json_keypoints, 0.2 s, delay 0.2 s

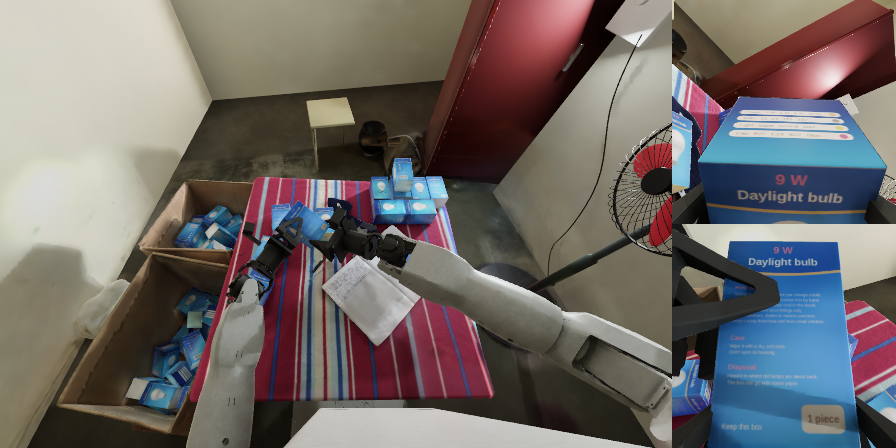R 522 108 228, 44 84 -31, 88 -47 -1, 65. L 541 173 239, 88 -48 -1, -21 -40 89, 67. Base. Head 0 57. Camera 160 62 830, 55 0 -84, 0 -100 0
{"right": {"points": [469.1, 7.0, 265.0, 484.7, 127.9, 228.2, 560.1, 87.8, 227.5]}, "left": {"points": [435.7, 229.8, 239.6, 532.3, 155.5, 277.6, 550.2, 189.8, 199.9]}, "base": [0.0, 0.0, 0.000], "head": [0.000, 0.995]}

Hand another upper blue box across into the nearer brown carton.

{"right": {"points": [469.2, 6.9, 264.9, 474.5, 133.3, 228.1, 570.5, 82.2, 227.2]}, "left": {"points": [435.8, 229.8, 240.4, 532.7, 156.5, 276.3, 549.7, 188.6, 203.4]}, "head": [0.000, 0.997]}
